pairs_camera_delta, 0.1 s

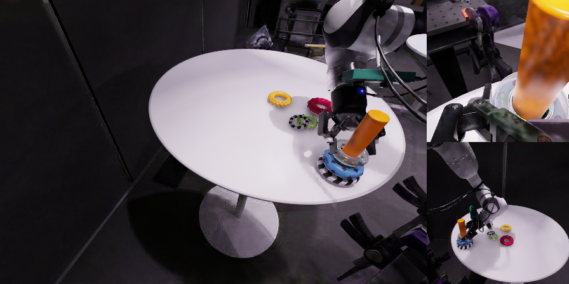R 334 31 493, -3 98 -17, -100 -3 -2, 88. Camera 444, 3 -70 -72

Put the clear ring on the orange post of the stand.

position x=+1 y=-30 z=+11 rotation rx=+0.1 ry=+0.0 rz=-0.2
